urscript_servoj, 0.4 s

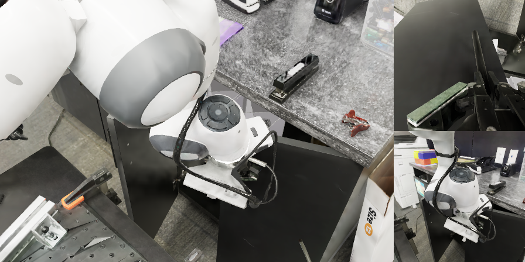R joints -14 60 21 -110 46 192 -73, 621 13 234, 34 12 -93, -33 94 0, 13. Camera 122 -360 1052, 48 48 -73, 71 -70 0
servoj([-0.2447, 1.0400, 0.3581, -1.9153, 0.7974, 3.3500, -1.2784])
rq_move(218)

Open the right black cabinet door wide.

servoj([-0.3769, 0.9901, 0.3840, -2.0441, 0.7100, 3.3289, -1.3782])
rq_move(254)
